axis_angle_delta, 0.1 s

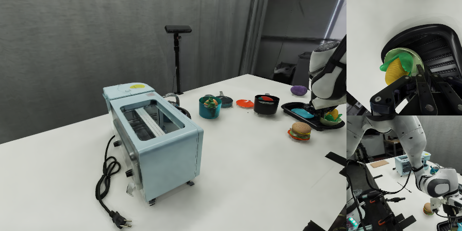R 441 -388 42, -13 -40 -91, 70 61 -37, 5. Camera 272 546 458, 71 -49 -50, -57 -82 -2

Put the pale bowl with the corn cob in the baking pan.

position: 0.2 -0.1 0.0; rotation: 0.81 0.58 -0.08 0.6; gripper: 0.0
